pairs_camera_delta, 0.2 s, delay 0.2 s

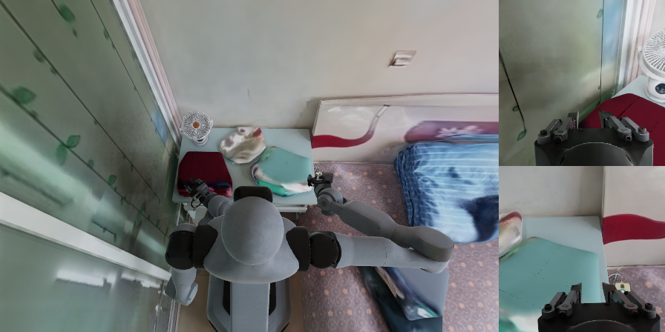R 319 46 1315, 2 -31 95, 100 3 -1, 32. L -308 73 1300, -62 -34 70, 72 -61 34, 31. Camera 1540, 0 -48 -88

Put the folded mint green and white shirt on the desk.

R: position x=+35 y=+15 z=-23 rotation rx=+0.6 ry=+0.7 rz=+2.1 grip=+1 | L: position x=+0 y=+0 z=+0 grip=+1
